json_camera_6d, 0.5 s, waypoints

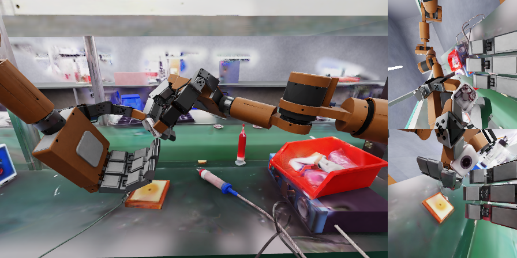R -89 -2 456, -45 84 -29, 23 -21 -95, 37, tips -133 -52 132, -145 -104 130, -110 -122 127, -88 -147 114. L -112 3 433, 91 -41 -9, 41 91 -6, 45, tips -132 57 131, -148 119 126, -112 135 127, -89 161 116. Base. Camera 364, 0 -94 -35
{"right": {"position": [-0.089, -0.002, 0.456], "rotation": [0.863, 0.495, 0.104, 0.233, -0.207, -0.950], "gripper": 0.037, "thumb": [-0.133, -0.052, 0.132], "index": [-0.145, -0.104, 0.130], "middle": [-0.110, -0.122, 0.127], "ring": [-0.088, -0.147, 0.114]}, "left": {"position": [-0.112, 0.003, 0.433], "rotation": [-0.102, -0.016, -0.995, 0.407, 0.912, -0.056], "gripper": 0.045, "thumb": [-0.132, 0.057, 0.131], "index": [-0.148, 0.119, 0.126], "middle": [-0.112, 0.135, 0.127], "ring": [-0.089, 0.161, 0.116]}, "base": [0.000, 0.000, 0.000]}

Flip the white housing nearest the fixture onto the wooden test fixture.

{"right": {"position": [-0.089, -0.002, 0.456], "rotation": [0.863, 0.494, 0.104, 0.232, -0.206, -0.951], "gripper": 0.035, "thumb": [-0.133, -0.051, 0.133], "index": [-0.145, -0.104, 0.130], "middle": [-0.110, -0.122, 0.127], "ring": [-0.088, -0.147, 0.114]}, "left": {"position": [-0.112, 0.003, 0.433], "rotation": [-0.102, -0.016, -0.995, 0.407, 0.912, -0.056], "gripper": 0.068, "thumb": [-0.131, 0.054, 0.134], "index": [-0.163, 0.133, 0.129], "middle": [-0.137, 0.160, 0.128], "ring": [-0.111, 0.184, 0.116]}, "base": [0.000, 0.000, 0.000]}
